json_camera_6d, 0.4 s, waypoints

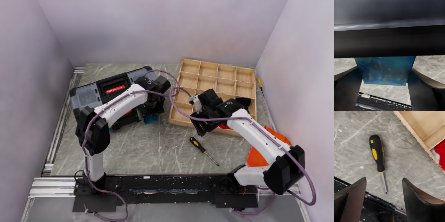R 165 83 902, -23 23 95, 82 -48 31, 55. L -81 25 950, -15 27 95, 95 -23 22, 65. Camera 956, 1 -52 -86
{"right": {"position": [0.165, 0.083, 0.902], "rotation": [-0.530, -0.844, 0.082, 0.818, -0.483, 0.313], "gripper": 0.055}, "left": {"position": [-0.081, 0.025, 0.950], "rotation": [-0.279, -0.935, 0.219, 0.948, -0.231, 0.218], "gripper": 0.065}}

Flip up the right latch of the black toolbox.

{"right": {"position": [0.165, 0.083, 0.902], "rotation": [-0.528, -0.845, 0.084, 0.819, -0.481, 0.313], "gripper": 0.056}, "left": {"position": [-0.073, 0.026, 0.945], "rotation": [-0.298, -0.934, 0.199, 0.944, -0.256, 0.210], "gripper": 0.086}}
